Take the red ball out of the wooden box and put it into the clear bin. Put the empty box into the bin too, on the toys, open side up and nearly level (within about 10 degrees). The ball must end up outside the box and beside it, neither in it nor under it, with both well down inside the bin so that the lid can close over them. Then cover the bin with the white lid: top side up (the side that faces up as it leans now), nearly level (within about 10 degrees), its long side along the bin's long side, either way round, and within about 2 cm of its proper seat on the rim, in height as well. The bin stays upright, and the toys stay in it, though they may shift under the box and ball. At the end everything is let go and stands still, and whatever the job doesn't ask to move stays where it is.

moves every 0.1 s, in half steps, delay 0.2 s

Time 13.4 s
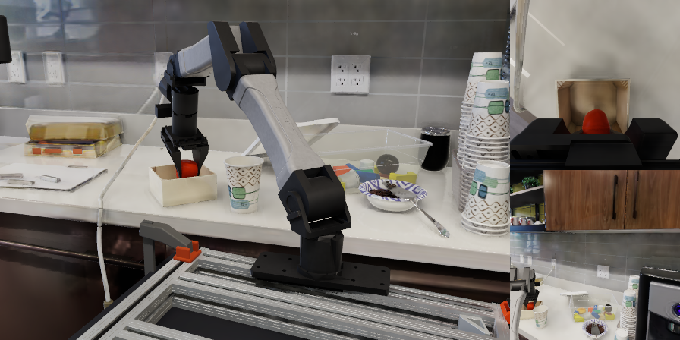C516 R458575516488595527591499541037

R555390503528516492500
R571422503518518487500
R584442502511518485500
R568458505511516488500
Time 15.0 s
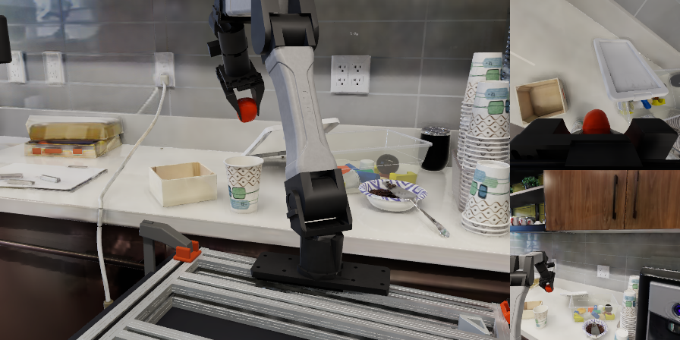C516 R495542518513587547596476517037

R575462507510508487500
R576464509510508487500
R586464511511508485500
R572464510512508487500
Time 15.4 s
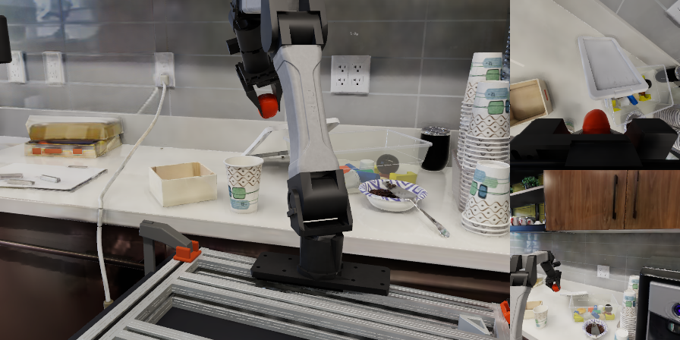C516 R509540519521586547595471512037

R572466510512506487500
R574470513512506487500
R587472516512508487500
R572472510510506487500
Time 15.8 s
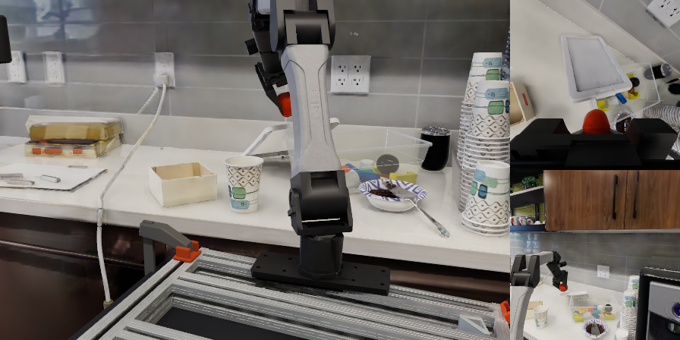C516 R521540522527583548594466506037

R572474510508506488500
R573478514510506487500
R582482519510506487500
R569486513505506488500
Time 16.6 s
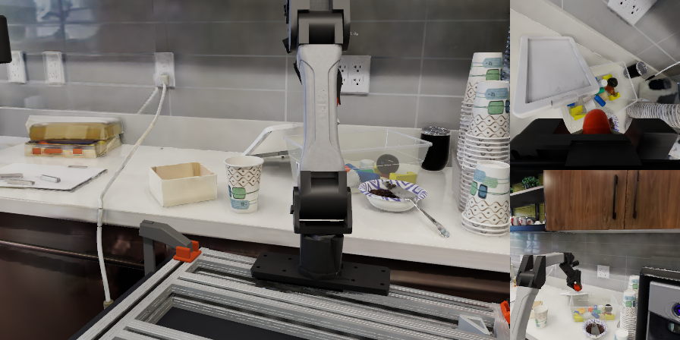C516 R545537526538578551591459495037

R572502523501506486500
R574492532507506486500
R586486537508508485500
R571484528507508486500
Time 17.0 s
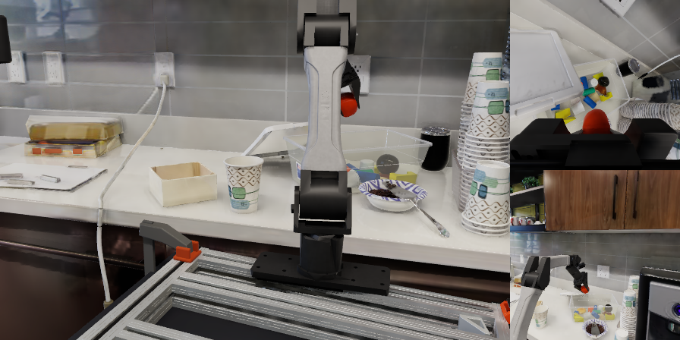C516 R556541528543577548589455492037

R571492528507508486500
R572496536508506485500
R583500539508508485500
R569500528504508486500
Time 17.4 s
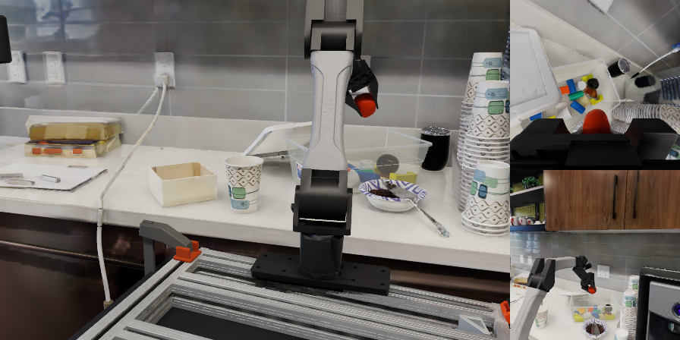C516 R569542532548573548586451487037

R558514532504508486500
R549526542505506488500
R546534548505506488500
R537528534504504489500
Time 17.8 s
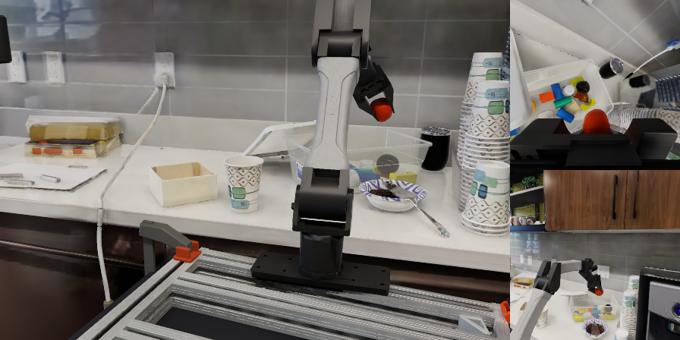C516 R579546536553570547584448483037

R529524528504504492500
R522516526505504490500
R518518527504504492500
R516522525502504493500
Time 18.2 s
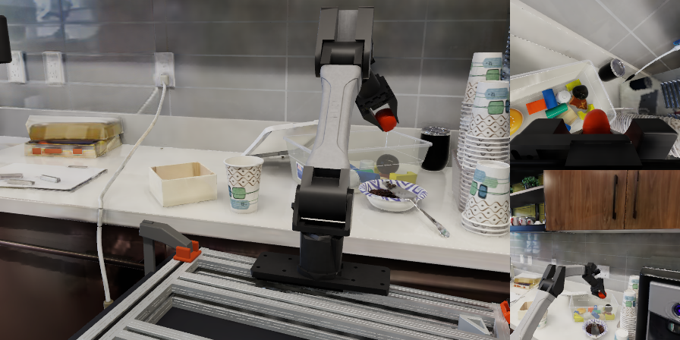C516 R583552539556569547582446481037

R515518524502504493500
R515508524505504493500
R514498522506504492500
R514494522509504492500
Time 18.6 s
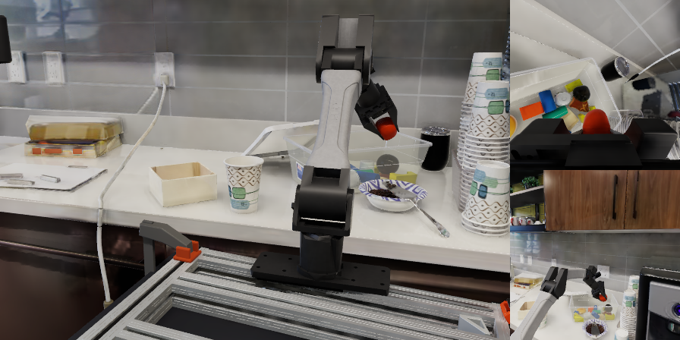C516 R584558541556570545582446482037

R514496522508504494500
R514502520505504493500
R511504517503504495500
R512498514503504495500
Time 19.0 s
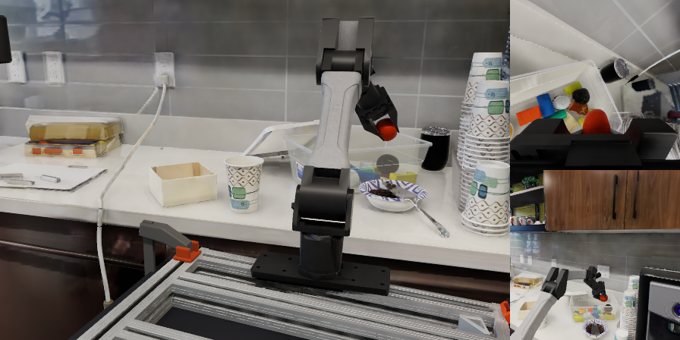C516 R584559543557568546581445480037

R510490515506502495500
R510484515508502494500
R512484514508502494500
R509486511503502495500
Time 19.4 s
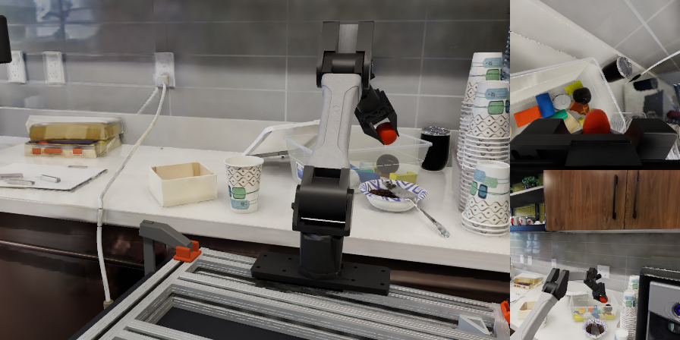C516 R585561543557568546581445480037

R506490508
R505492506
hold
R500504500
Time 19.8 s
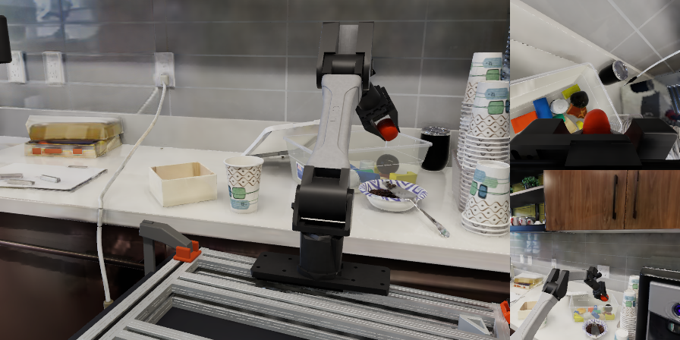C516 R586559545559566547580444478037

R499506498
hold
hold
hold
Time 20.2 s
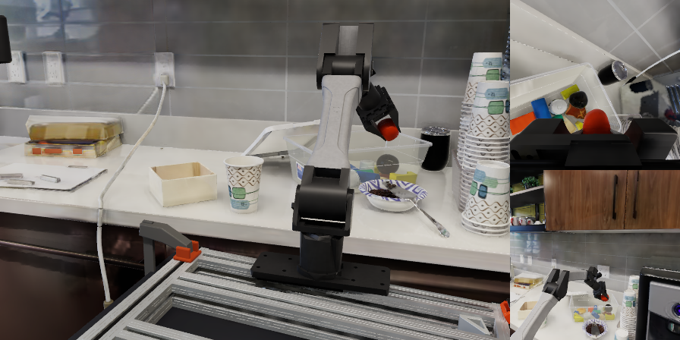C516 R586559545559566546580443479037

R506526500498502501500
R517550501496504501500
R525576502494506502500
R533590501491508502500
R527558501496506501500
R521536503
R519518510506504498500
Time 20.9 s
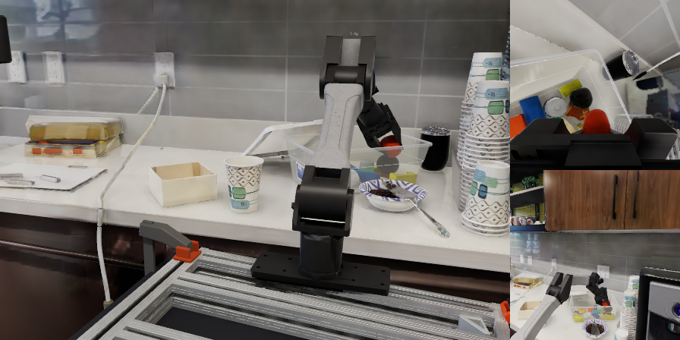C516 R590574544559570539580443481037

R514532501502502499500
R511558488494502502500
R507552486493502504517
R501544483493500504517
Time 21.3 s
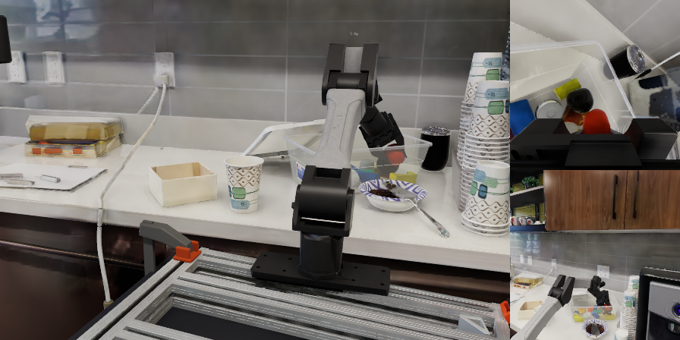C516 R592577546561568541579443478037

R498532486493500504508
R495526488494500502500
R495522488494500502500
R497522490494500502500
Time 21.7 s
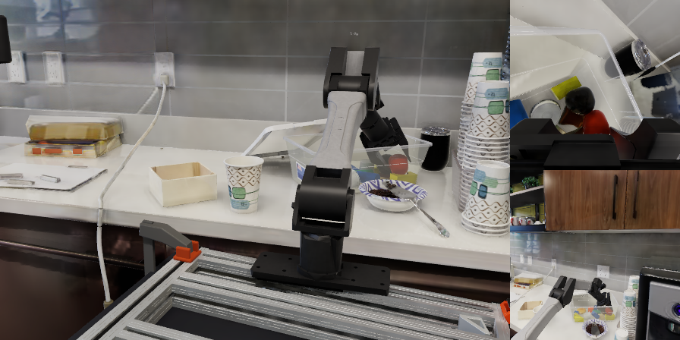C516 R593580545561569540579443478053

R497522490
R490484501503498500505
R482446513509496498505
R474414509512496498500
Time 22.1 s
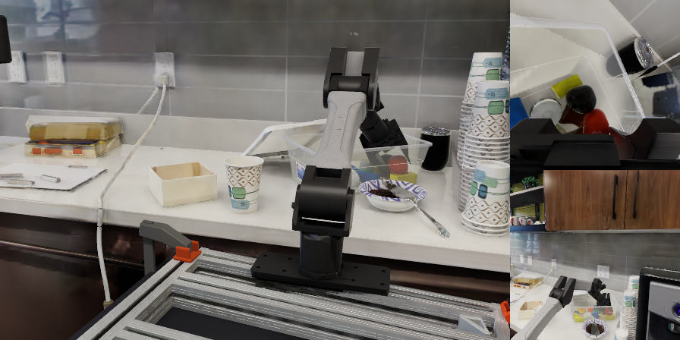C516 R593582544560570538580443480055

R467384504513496497500
R458352494514494498500
R466362503519496497500
R462356501520496499500
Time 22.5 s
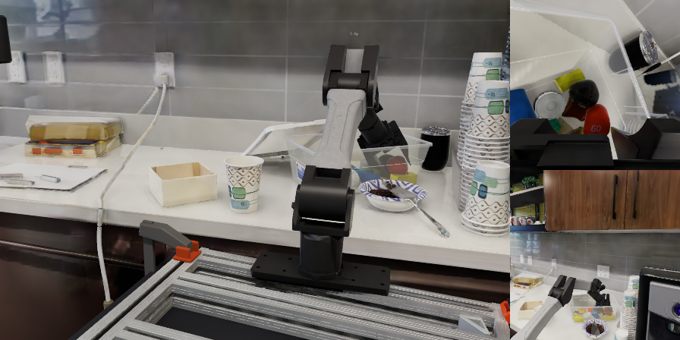C516 R590578541559572536580443482058

R455362484515494503500
R446362470514490507500
R424360470518486511492
R407362471520482514492
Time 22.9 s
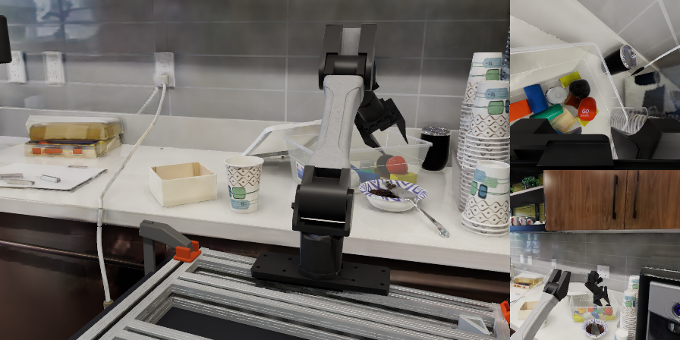C516 R586563536558572538581444484058

R394390477521482516500
R389418481520482517500
R392444481517484517500
R394458480516484518500
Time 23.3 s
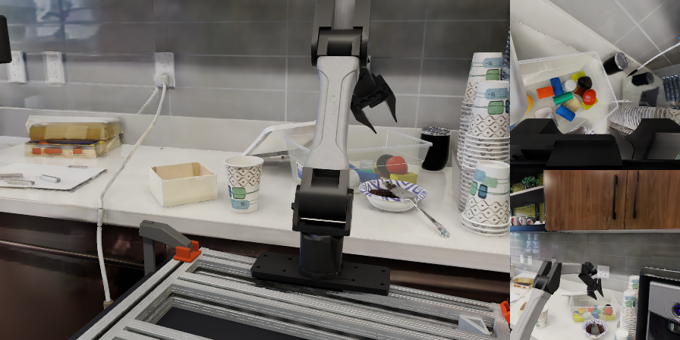C516 R573549531551573545585448488049

R395456479517486517500
R395450482520486517500
R423446492519490513500
R421446491519490513500
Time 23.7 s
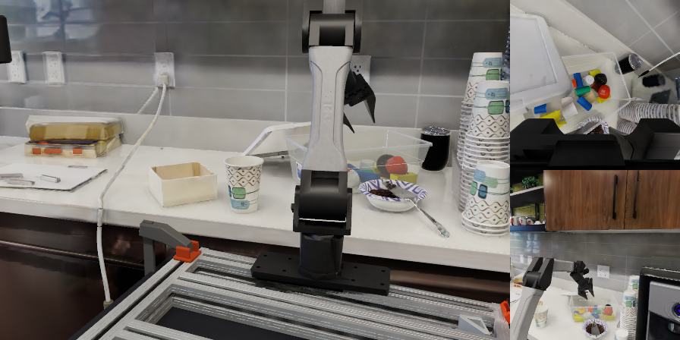C516 R559550525543577548589454494049

R416452485517490514500
R401454476517488517500
R420452486517488514500
R419450485519490516500
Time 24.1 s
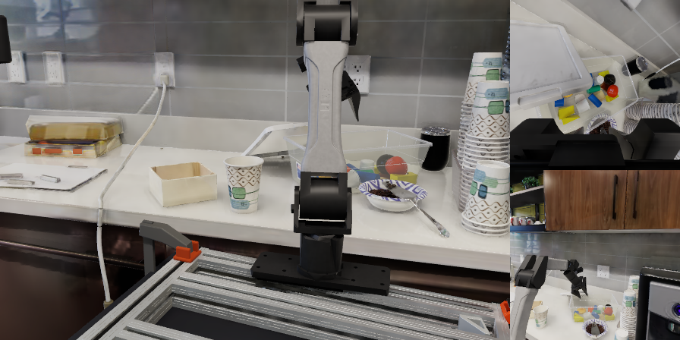C516 R548548522537577551591458498049

R415454480516490515500
R404454474517488517500
R419456482516490515500
R421456481516490515500
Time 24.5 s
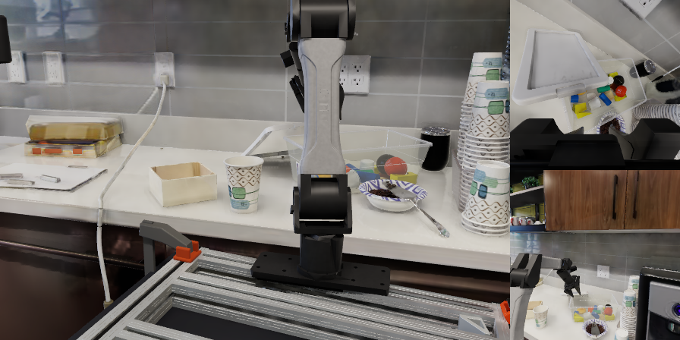C516 R539546520532577555592461501049

R415460478514490517500
R404462471513488518500
R419460479514490517500
R420462476514490517500
